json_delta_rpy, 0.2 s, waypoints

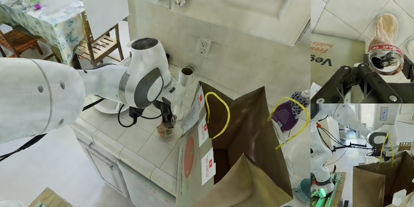R 539 -87 145, 13 -21 -97, 83 56 -1, 52. Camera 138 -263 756, 55 33 -76, 52 -85 1

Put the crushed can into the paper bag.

{"arm": {"position": {"x": -23.0, "y": 11.9, "z": 70.8}, "rotation": {"roll": 0.2, "pitch": -0.1, "yaw": -1.0}, "grip": 0.14}}
